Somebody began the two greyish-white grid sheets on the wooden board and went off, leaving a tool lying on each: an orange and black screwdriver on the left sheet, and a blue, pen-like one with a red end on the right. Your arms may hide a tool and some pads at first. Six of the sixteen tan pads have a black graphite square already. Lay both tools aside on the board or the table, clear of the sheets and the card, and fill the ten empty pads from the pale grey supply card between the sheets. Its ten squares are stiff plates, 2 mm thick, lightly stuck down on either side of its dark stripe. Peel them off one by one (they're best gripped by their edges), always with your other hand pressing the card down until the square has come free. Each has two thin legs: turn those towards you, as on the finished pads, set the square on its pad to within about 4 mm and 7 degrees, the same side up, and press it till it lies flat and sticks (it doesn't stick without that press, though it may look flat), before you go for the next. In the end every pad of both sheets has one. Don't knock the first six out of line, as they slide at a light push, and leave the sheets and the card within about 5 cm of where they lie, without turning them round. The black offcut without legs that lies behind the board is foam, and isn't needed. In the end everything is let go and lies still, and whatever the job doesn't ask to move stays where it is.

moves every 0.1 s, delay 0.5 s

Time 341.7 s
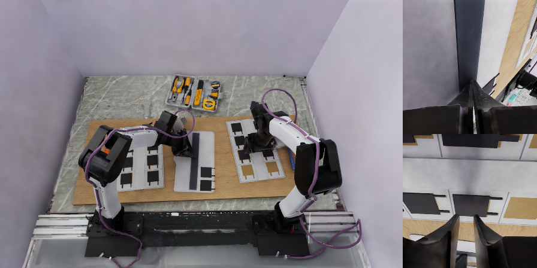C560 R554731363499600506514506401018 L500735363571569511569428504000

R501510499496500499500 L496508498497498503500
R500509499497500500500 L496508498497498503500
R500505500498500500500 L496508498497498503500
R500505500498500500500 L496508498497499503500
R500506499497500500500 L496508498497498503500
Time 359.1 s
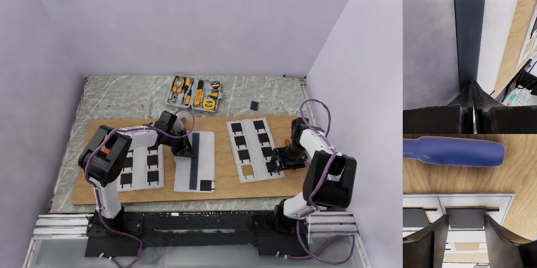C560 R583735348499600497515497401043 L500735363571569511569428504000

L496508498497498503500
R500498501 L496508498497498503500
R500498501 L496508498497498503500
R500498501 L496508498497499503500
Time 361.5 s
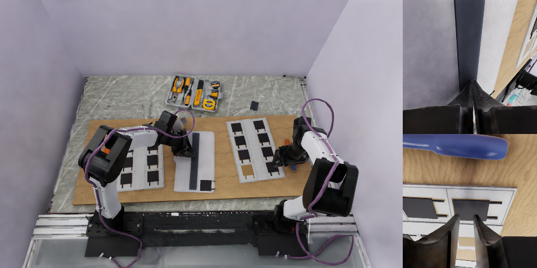C560 R583732350501600504515504401018 L500735363571569511569428504000

R499507496496500501500 L496508498497498503500
R499509494495500501500 L496508498497498503500
R499509494495500501500 L496508498497498503500
R499509494495500501500 L496508498497498503500
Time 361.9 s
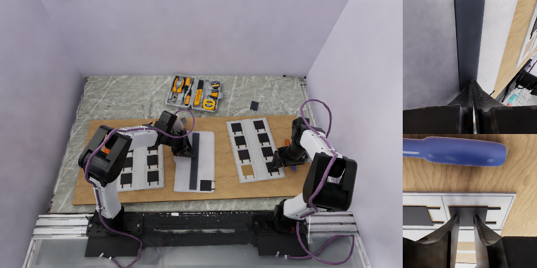C560 R583735349500600499515499401018 L500735363571569511569428504000

R499509494496500501500 L496508498497499503500
R499508494496500501500 L496508498497498503500
R499508494496500501500 L496508498497498503500
R499508494496500501500 L496508498497498503500
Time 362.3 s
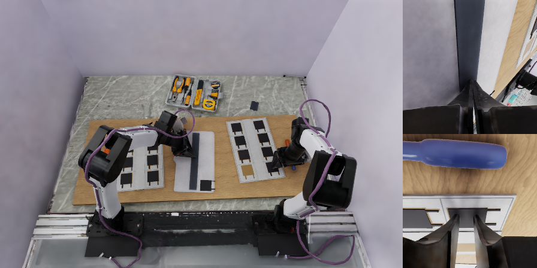C560 R583735349499600498515498401018 L500735363571569511569428504000

R499509494496500501500 L496508498497498503500
R499508494496500501500 L496508498497499503500
R499508494496500501500 L496508498497498503500
R499509494496500501500 L496508498497498503500
R499508494496500501500 L496508498497499503500
R499508494496500501500 L496508498497498503500
R499508494497500501500 L496508498497498503500
R499508494497500501500 L496508498497498503500
R500496501503500499500 L496508498497498503500
R502483509509500498500 L496508498497498503500
R502480507508500498500 L496508498497499503500
R501478505506500499500 L496508498497498503500
R500481501502500500500 L496508498497498503500
R500483499499500500500 L496508498497498503500
R491485494498494500500 L496508498497499503500
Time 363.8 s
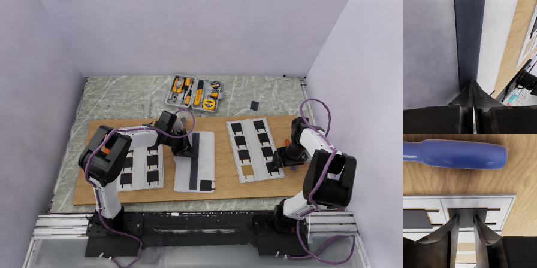C560 R583735349499600497515497401018 L500735363571569511569428504000

R482487489497487500500 L496508498497498503500
R469488486498482500535 L496508498497498503500
R458487486500479501535 L496508498497498503500
R463487488501483501525 L496508498497498503500
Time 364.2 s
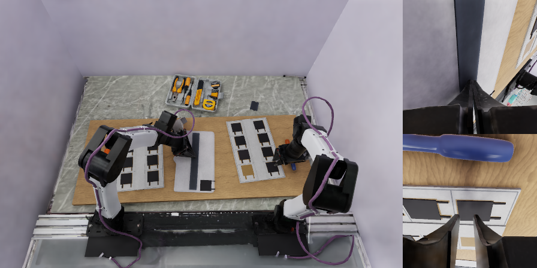C560 R584731351500600503515503401018 L500735363571569511569428504000

R462490486501486501500 L496508498497499503500
R461494483499488501500 L496508498497498503500
R454495481499487501500 L496508498497498503500
R467497483498492501500 L496508498497498503500
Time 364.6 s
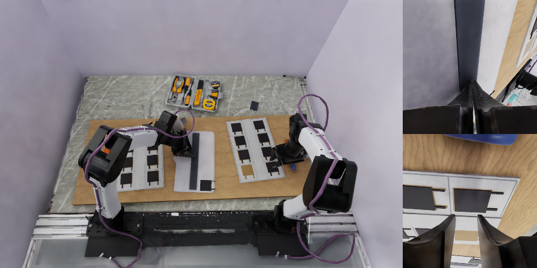C560 R577729349500600501528501404051 L500735363571569511569428504000

R468497483498493501500 L496508498497499503500
R467497483498494501500 L496508498497499503500
R458497481498491501500 L496508498497498503500
R465497483499492501500 L496508498497498503500
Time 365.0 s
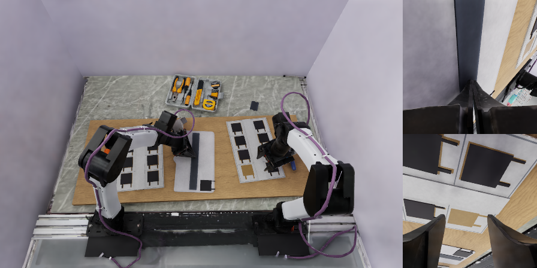C560 R567727348500600503543503410052 L500735363571569511569428504000

R466497485499493501500 L496508498497498503500
R465497488499494501500 L496508498497499503500
R457496487499491501500 L496508498497498503500
R464495491499493501500 L496508498497498503500
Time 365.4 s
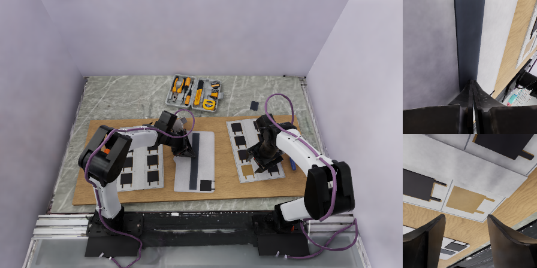C560 R556727345499600503553503415052 L500735363571569511569428504000

R464495493500493502500 L496508498497498503500
R463495493500492502500 L496508498497498503500
R459496491501490502500 L496508498497498503500
R453496488501486501500 L496508498497498503500
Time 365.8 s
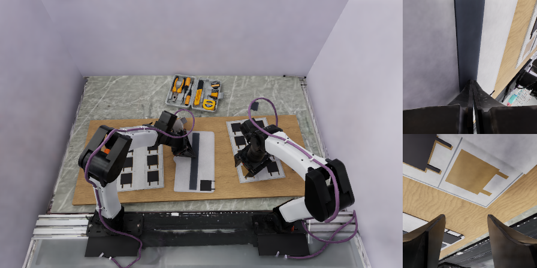C560 R545728340499600502562502422052 L500735363571569511569428504000

R453496489501485502500 L496508498497498503500
R464496494501489502500 L496508498497499503500
R467497494501487502500 L496508498497498503500
R470497494501485501500 L496508498497498503500
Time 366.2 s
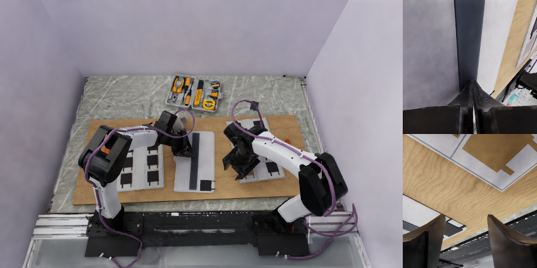C560 R533728337499600501572502431052 L500735363571569511569428504000

R469497493502480501500 L496508498497498503500
R470497492502477501500 L496508498497499503500
R479497494502477501500 L496508498497498503500
R483496497502476501500 L496508498497498503500
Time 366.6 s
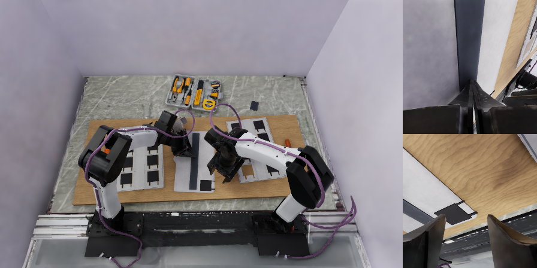C560 R522728334499600502581502441052 L500735363571569511569428504000

R488501496501477500500 L496508498497498503500
R491505494501479500500 L496508498497498503500
R493507493500482499500 L496508498497498503500
R494507493500485500500 L496508498497498503500
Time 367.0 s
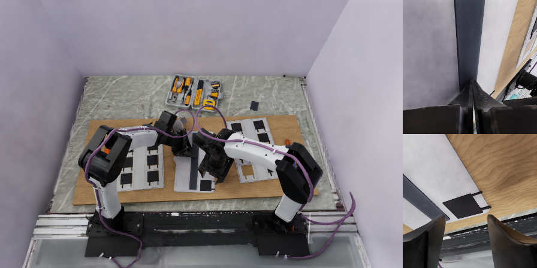C560 R514729332498600502589503455052 L500735363571569511569428504000

R495504495500489500500 L496508498497498503500
R494504495500488501500 L496508498497498503500
R495505494500486500500 L496508498497499503500
R494507494500483500500 L496508498497498503500
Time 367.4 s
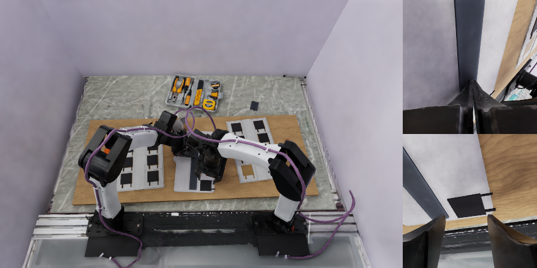C560 R512730332498600502596502473052 L500735363571569511569428504000

R495506494500485500500 L496508498497498503500
R495502495500489501500 L496508498497499503500
R495499496500493501500 L496508498497499503500
R495498496500495501500 L496508498497498503500
